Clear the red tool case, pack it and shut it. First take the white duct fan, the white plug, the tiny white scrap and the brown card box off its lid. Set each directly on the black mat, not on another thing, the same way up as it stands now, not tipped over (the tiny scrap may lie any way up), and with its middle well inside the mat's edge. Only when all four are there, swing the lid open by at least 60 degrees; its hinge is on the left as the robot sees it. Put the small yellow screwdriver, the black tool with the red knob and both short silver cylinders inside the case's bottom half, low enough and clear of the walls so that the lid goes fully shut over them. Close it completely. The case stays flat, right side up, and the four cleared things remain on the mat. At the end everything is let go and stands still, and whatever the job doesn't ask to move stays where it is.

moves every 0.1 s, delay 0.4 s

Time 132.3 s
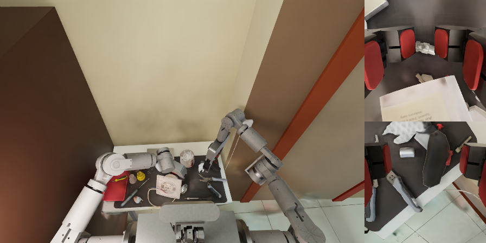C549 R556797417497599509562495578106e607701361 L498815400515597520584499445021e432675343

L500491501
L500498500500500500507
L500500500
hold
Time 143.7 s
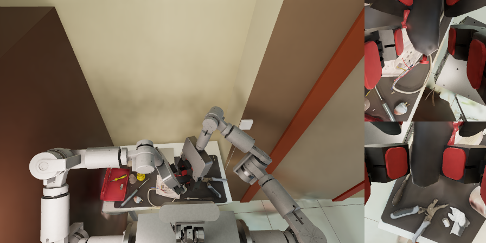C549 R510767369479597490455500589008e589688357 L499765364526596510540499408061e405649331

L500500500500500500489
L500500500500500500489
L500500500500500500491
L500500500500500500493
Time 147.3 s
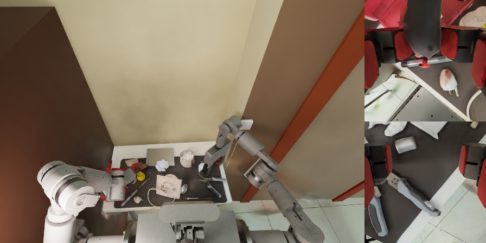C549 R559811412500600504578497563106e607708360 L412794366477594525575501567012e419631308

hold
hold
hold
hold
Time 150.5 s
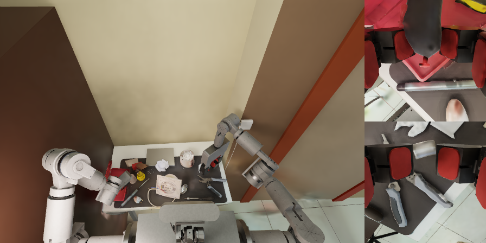C549 R553805407498600503579500561003e605707360 L403809370474593527569498572012e405644328

R492498498501491500500 L500500500500500500540
R484496496502483500500 L500499501500500500540
R474494493503473500500 L500498500500500500540
R467493490504466500500 L500498500500500500540
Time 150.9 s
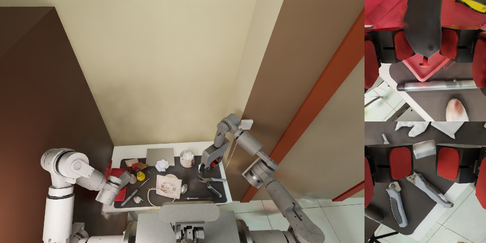C549 R552805407498600503579500561003e604707360 L403809370474593527569498572012e404645329

R464493489505463500500 L501496500500500500540e494500500
R465493490505463499500 L501494499500500500525e494499498
R465495493505463499500 L503492497500500500510
R464496494504462500500 L504490496
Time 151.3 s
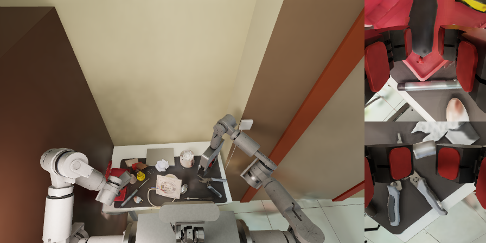C549 R545803405497600505557497582003e602707360 L403809370474593527570499572069e403645329

R463499499505462499500 L509481493
R463502503506462497500e473500494 L513473489
R463505506507462497500e471501493 L516474493497505502500
R464508508507463497500 L517478497493511503500e504491488
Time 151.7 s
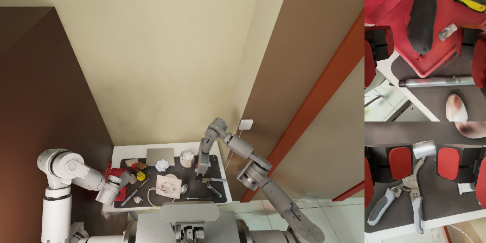C549 R530801400493599509505491599003e595706359 L404806369474593527570499572106e402643327

R472512507505470498500 L523477502488517505500e499500499
R478514506504477498500 L528474506485521506500
R485515504502489499500 L531479520486527503500
R489515503 L531484533488532500500
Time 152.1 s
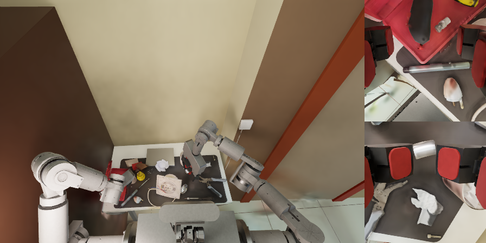C549 R515802402490599514451483585003e585705357 L410797366474593525574503567106e404638320

R493515502 L530489544490533498500
R495516501 L529494548490532498500
R496511501 L530497547493532497500
R498508501 L534500543495532495500
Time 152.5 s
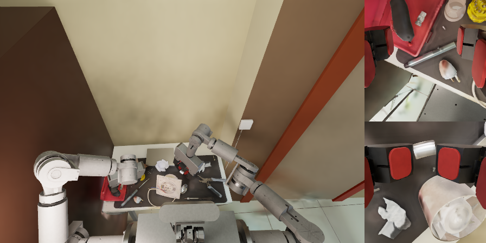C549 R507808403488598515430481568003e579705355 L422787373476596517592517534106e402642324

R498504500 L539502541498533493500e504518513
L540503540501534492500e503516511
Re501504500 L533502530501526494500
Re502506500 L523502521501517495500
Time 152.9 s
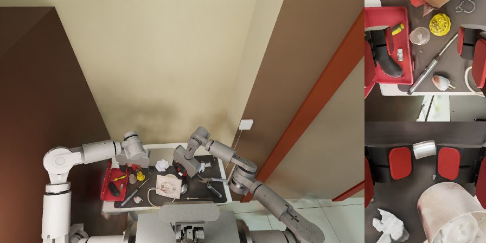C549 R505814404488598515430481569003e577703354 L435784394488598515598515485106e400653334

Re502506500 L511501510500508498500
Re502506500 L503500502e504499500
Re502506500
Re502506500
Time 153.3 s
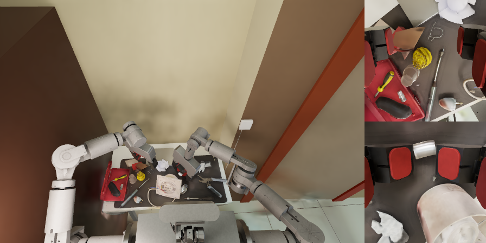C549 R505815404488598515430481569003e577702354 L449784409503598517583507445106e401660339

Re502506500
Re502506500
R500499500500500500540
R500499500500500500540
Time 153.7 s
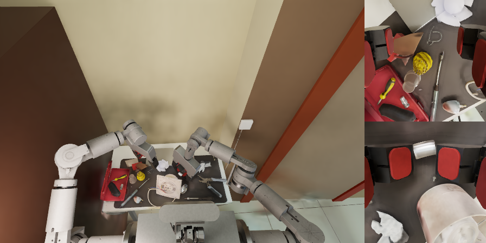C549 R505815404488598515430481569003e577702354 L450785410505598517581506442106e402661340

R501498500500500500540
R500496500500500500540
R500494500500500500540e501503500
R500493500500500500528e502503500 Le504493496
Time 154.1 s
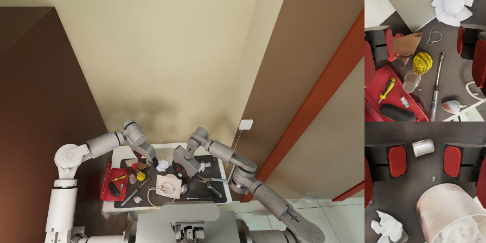C549 R505814404488598515430481568041e577702354 L450785410505598517581506442106e402661340

R501492500500500500510 Le505492496
R500489500
R500480500
R500474500
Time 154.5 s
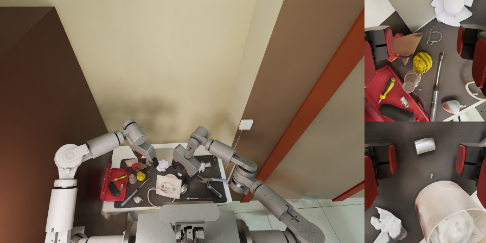C549 R505812404488598516430480568103e577701354 L450785410505598517581506442106e402661340

R505472496499502500500
R510473492497503500500 Le505493496
R525471488496505500500 Le505493496
R536469484495506501500e535504511
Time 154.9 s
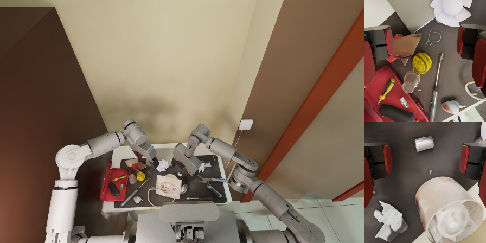C549 R505806404488598516430480568106e578699354 L450785410505598517581506442106e403660340

R547476484494507500500e541512511 L514500500501500498500
R551483486495507500500 L527501500502499497500
R553486485495507500500 L543501500503499497500
R552485484494507500500 L554501499504499496500e533496495
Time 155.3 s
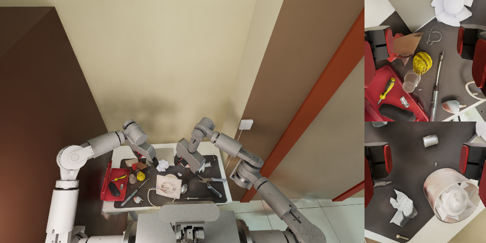C549 R511794400488599512433483572106e584694356 L450785410505598517581506442106e405658339

R552485485494506500500 L559502499504498495500e535497494
R552486485495506501500e540510499 L558502500504498495500
R540489488496505501500e530510498 L557509495504498496500
R529493491497504500500 L555516492504498496500
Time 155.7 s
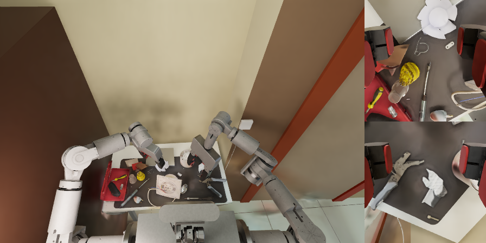C549 R532786394489599506441489580106e602698360 L463785411509598520582504443106e410658339

R514496497 L548527488504499495500
R503499499 L541535486504499495500
L525534489503500498500
L511530493e509517506
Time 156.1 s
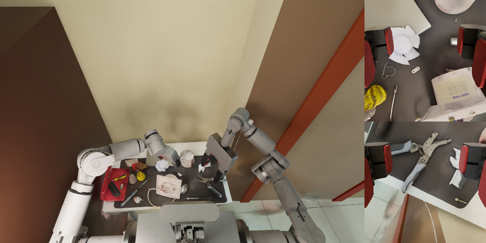C549 R551781390488599500447494585106e616700360 L488787411515595527584502446106e424659337

L503523496e502515508
L499517498
L498508500
L497502502
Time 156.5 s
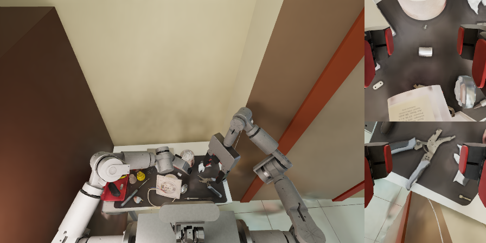C549 R553780389488599499448495585106e618700360 L504800406520593531585500447106e433663337

L497501502
L498501502
L497500502
L497500501
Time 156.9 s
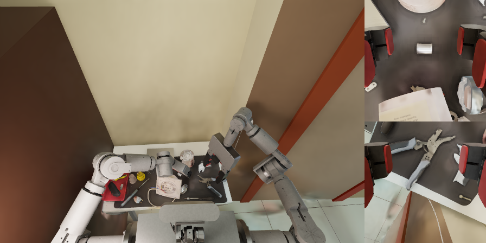C549 R553780389488599499448495585106e618700360 L504806405519593531585500447106e433667339

hold
hold
hold
hold
hold
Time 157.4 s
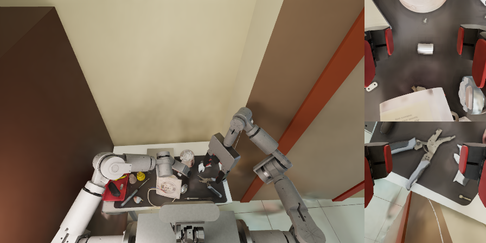C549 R553780389488599499448495585106e618700360 L503806405519593531585501447106e433667339

L500509501499500500495
L500517501499500500495
L500517500499500500493
L501513501500500500493
L500509501500500500493
L500507500500500500493
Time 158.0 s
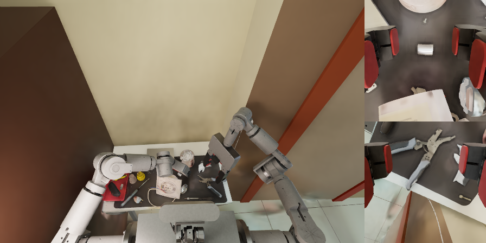C549 R553780389488599499448495585106e618700360 L503808405519593531585500447098e433668340

L500504500500500500493
L500503500500500500493
L500502500500500500493
L500501500500500500493e496506504
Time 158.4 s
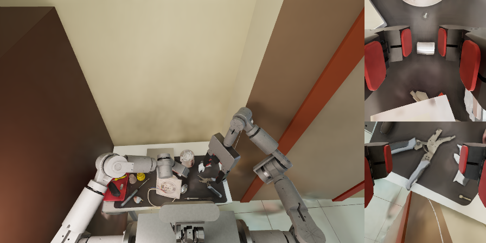C549 R553780389488599499448495585106e618700360 L503813405519593530585500447068e433672342

L500502500500500500493e496506504
L500502501500500500493
L500501500500500500493
L500501499500500500493
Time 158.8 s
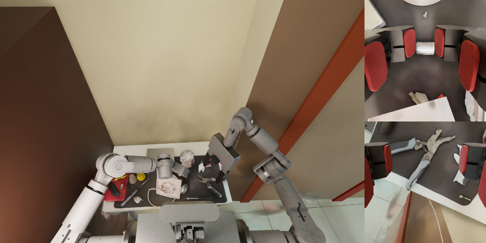C549 R553780389488599499448495585106e618700360 L504814405519593530585500447041e433673342

L500499500500500500494
L500497500500500500495
L500491500500500500494
L500486500500500500495
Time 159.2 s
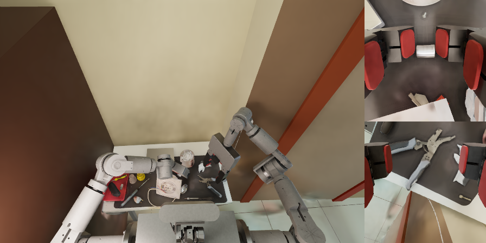C549 R553780389488599499448495585106e618700360 L504815406519593530585500447022e432675343

L500480502
L499477503
L499486502
L499496501500499500507
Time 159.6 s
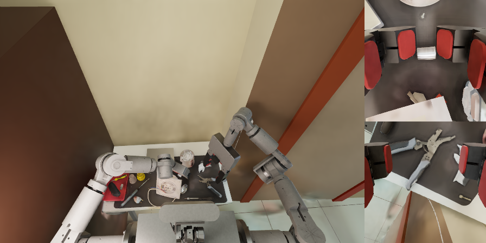C549 R553780389488599499448495585106e618700360 L504813405519593530585500447011e432673343

hold
hold
hold
L498489502499499501500
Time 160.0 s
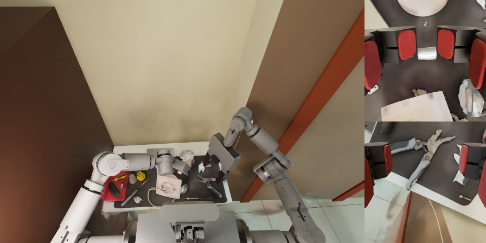C549 R553780389488599499448495585106e618700360 L504805406519593531585500447010e431670341

L497477504497497502500
L489464507495491502500
L480457510495486503500
L464464510494477502500
L453474510494469501500
L446485506496465502500
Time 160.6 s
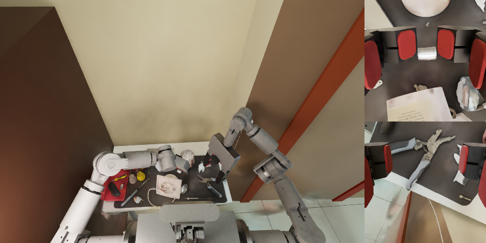C549 R553780389488599499448495585106e618700360 L502800407516595528587500450010e431669341

L444493503498464502500
L442498501499465502500
L441500499500466503500
L442500498500466503500
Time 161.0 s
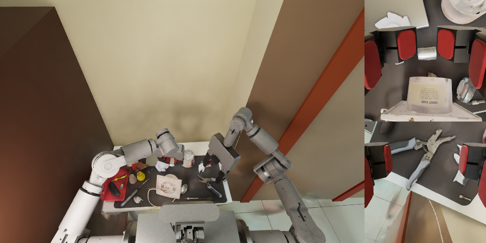C549 R553780389488599499448495585106e618700360 L487786411504597524599499486010e432665339

L443501499500465502500
L442503498501465503500e488504506
L442504496502466503500e487503506
L442505494505467504500
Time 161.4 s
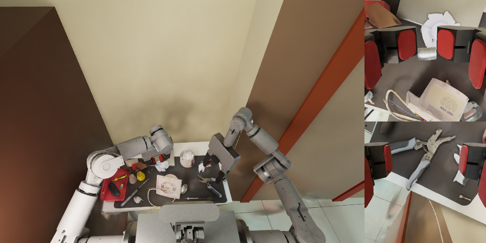C549 R553780389488599499448495585106e618700360 L462785410489597521593502537010e428662338

L443506494507466505500
L444509493507466505500
L444509493507466505500
L444517493505474505500
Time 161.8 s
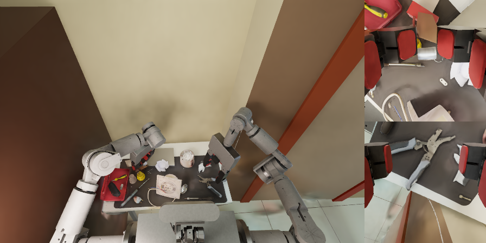C549 R553780389488599499448495585106e618700360 L438786409476596515562503578010e424663340

L446525493503482505500
L457530495502490504500
L467531497501494503500
L477528499500497501500
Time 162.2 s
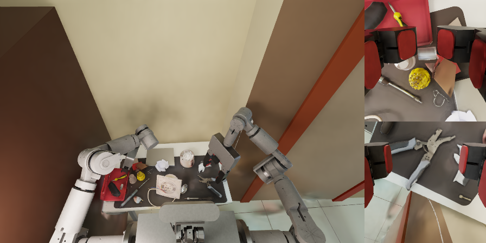C549 R553780389488599499448495585106e618700360 L414790405463592510519497598010e420663341

L484524499
L490517500
L494512500
L497506500
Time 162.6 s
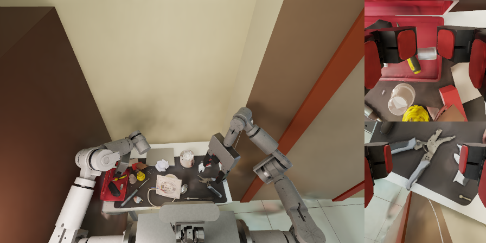C549 R553780389488599499448495585106e618700360 L397802403457590506504496600009e416668344

hold
hold
hold
L500499500500500500540
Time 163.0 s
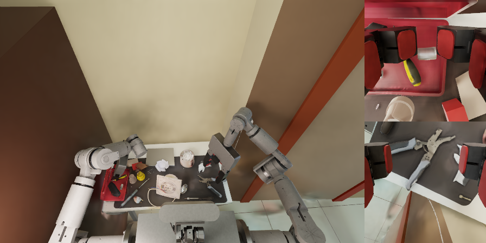C549 R553780389488599499448495585106e618700360 L394808402457590505504496600009e413671346

L500498500500500500540
L502496500500500500540
L503493500500500500540
L504489500500500500540
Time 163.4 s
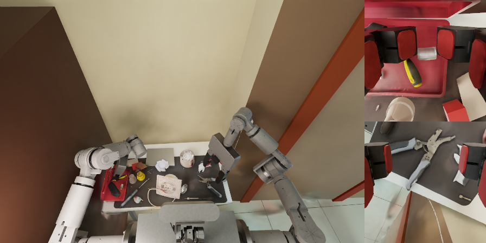C549 R553780389488599499448495585106e618700360 L393809402457590505504496600017e413671346

L505486500500500500523
L508477500500500500508
L510470500
L512474491500499501500
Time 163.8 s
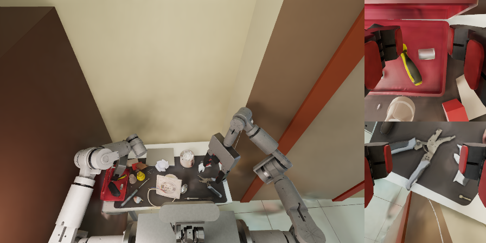C549 R553780389488599499448495585106e618700360 L393807402457590505503496600091e413670345

L512482480
L516480467498498502500
L520474460497497503500e511483488
L517478468498497503500e508488490
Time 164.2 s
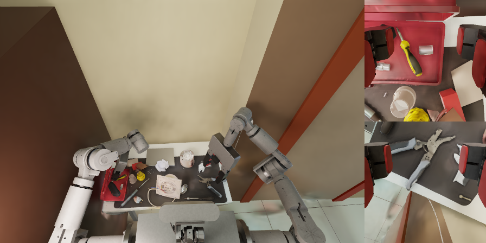C549 R553780389488599499448495585106e618700360 L397797402457590505503496600106e415665343

L511485477499498502500
L506492489
L501497497
hold
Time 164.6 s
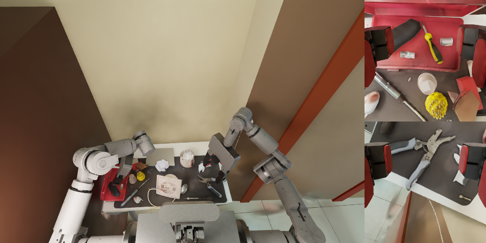C549 R553780389488599499448495585106e618700360 L405788389454589501500499600106e419659339

hold
L497491499500500503460
L493482499500500505460
L484476498500500508460
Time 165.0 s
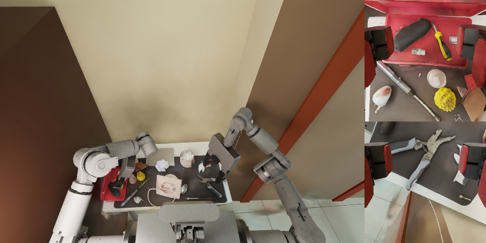C549 R553780389488599499448495585106e618700360 L407786384453588500498499600106e421657337

L476473498500500511460
L469481499500500512490
L465490499500500511472e499508506
L472496499500500508500e494508507
L480499500500500506500
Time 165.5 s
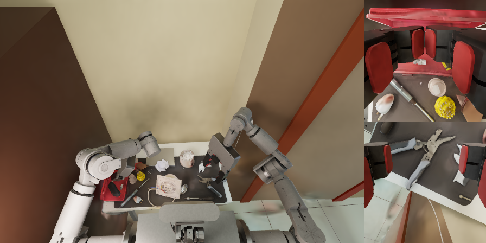C549 R553780389488599499448495585106e618700360 L402778383445584499498500600020e423656336

L480504500
L476508500
L483510500
L492511500
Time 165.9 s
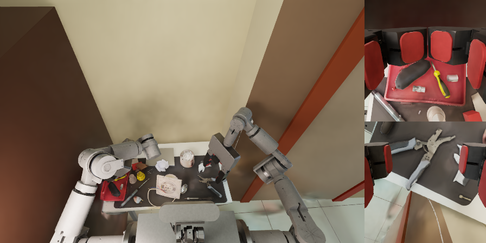C549 R553780389488599499448495585106e618700360 L390774383434575499498499600001e424658337

L497512500
L499513500e495508506
L503512500e497509506
L505512500
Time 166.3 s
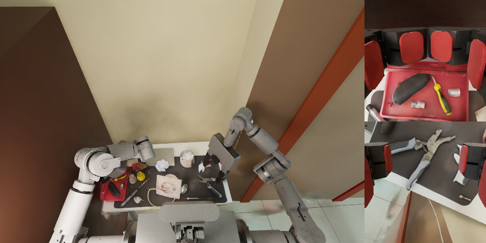C549 R553780389488599499448495585106e618700360 L382777383433574499498499600001e421659339

L506509500500500495499
L507508499500500489499
L517509500500500487499
L526511501500500487499
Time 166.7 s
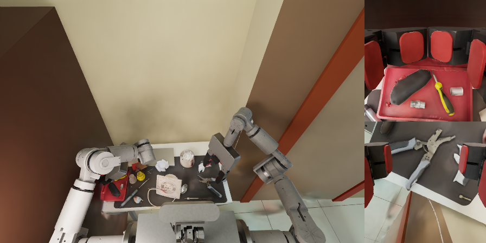C549 R553780389488599499448495585106e618700360 L382782383433574499498500600001e419661340

L530515500500500487499
L528517499500499487499
L525520500500500489499e493496498
L524522500500500490499e497498499
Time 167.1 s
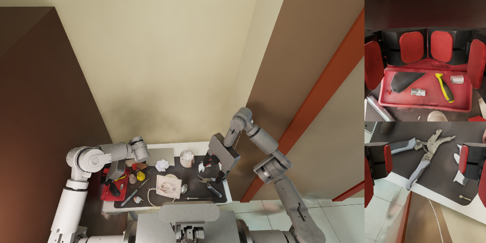C549 R553780389488599499448495585106e618700360 L388786383444583500499499600001e412658339

L521523500500500491499
L517524500500500491499
L512523499499500493499
L509521500499500494499e498502501
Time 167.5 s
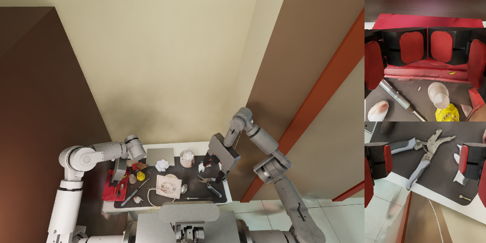C549 R553780389488599499448495585106e618700360 L399794384459591500498499600001e407657339

L506517500500500495499e501498500
L505514500500500496499
L503512499500500497499
L502510499
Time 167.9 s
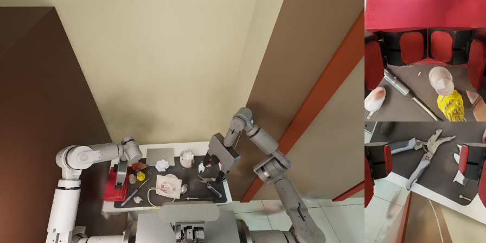C549 R553780389488599499448495585106e618700360 L406803384470595500498499600001e404658339

L501508500e506499500
L501507500e509499500
L501493500
L502481499
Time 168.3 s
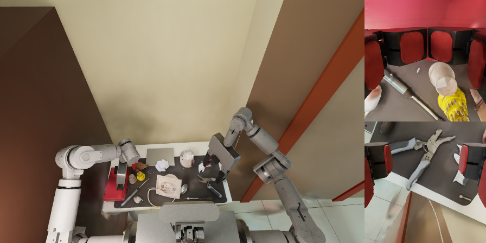C549 R553780389488599499448495585106e618700360 L408809384475597500498499600001e404659340

L502467499
L502458500
L502465501
L502476500e502486489
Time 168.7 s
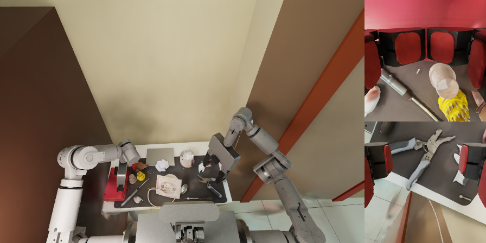C549 R553780389488599499448495585106e618700360 L408809384475597500498499600001e405658339

L501488499e503492493
L500496499
hold
hold
